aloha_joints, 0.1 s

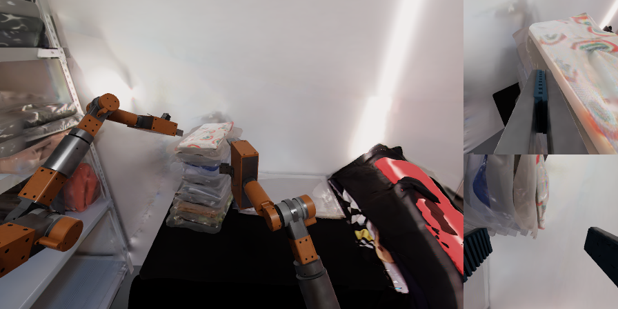R joints 139 -107 -108 -89 -11 51 -80, 660 1 335, 96 28 1, -1 0 100, 88. L joints -160 -88 108 -56 -46 66 15, 837 200 347, 65 -60 -47, -62 -78 13, 0. Torso joints 33. Base. Camera 49 -3 632, 90 0 -43, 0 -100 0
[-2.795, -1.542, 1.880, -0.978, -0.798, 1.156, 0.267, 0.00, 2.425, -1.872, -1.886, -1.558, -0.191, 0.890, -1.404, 1.00, 0.033, 0.000, 0.000, 0.000]

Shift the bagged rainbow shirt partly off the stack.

[-2.810, -1.556, 1.886, -0.931, -0.802, 1.144, 0.286, 0.00, 2.425, -1.872, -1.886, -1.558, -0.191, 0.890, -1.404, 1.00, 0.033, 0.000, 0.000, 0.000]
